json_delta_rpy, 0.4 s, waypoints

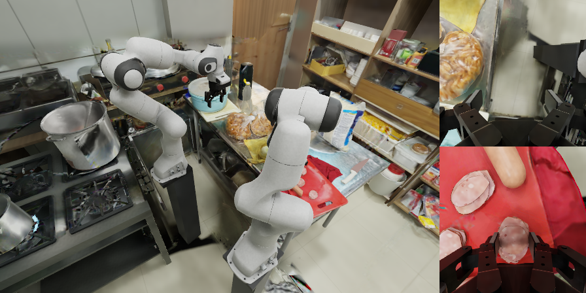R 442 -164 47, -1 1 -100, -79 62 1, 39. L 330 335 314, -1 0 -100, -100 0 1, 85. Camera -389 -502 976, 49 55 -67, 74 -67 0

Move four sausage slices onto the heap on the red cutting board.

{"right": {"position": {"x": 8.6, "y": 4.1, "z": -0.7}, "rotation": {"roll": -0.5, "pitch": -0.6, "yaw": -0.6}}}
